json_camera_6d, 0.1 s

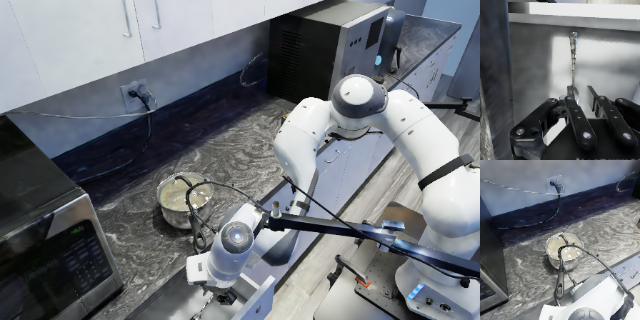R -85 385 938, -23 64 73, 78 57 -26, 26. Camera 798, 0 -79 -62
{"arm": {"position": [-0.085, 0.385, 0.938], "rotation": [0.580, -0.514, 0.632, 0.782, 0.568, -0.255], "gripper": 0.026}}

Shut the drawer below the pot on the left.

{"arm": {"position": [-0.027, 0.331, 0.881], "rotation": [0.592, -0.514, 0.621, 0.788, 0.532, -0.311], "gripper": 0.000}}
